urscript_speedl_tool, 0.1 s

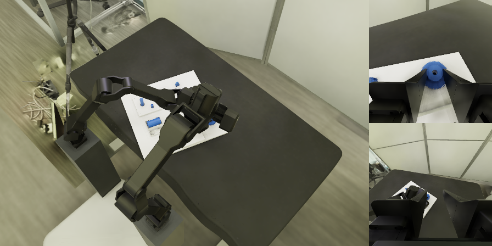R 95 789 540, 40 55 73, 86 5 -50, 33. L 109 1144 709, 71 69 11, 16 -2 -99, 29. Camera 1178, 0 86 51, 100 0 0

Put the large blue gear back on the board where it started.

speedl(in_tool([0.000, 0.000, 0.000, 0.00, 0.00, 0.00]), a=5) # right
rq_move(154) # right
speedl(in_tool([0.000, 0.006, 0.001, 0.00, 0.00, 0.00]), a=5) # left
rq_move(125) # left
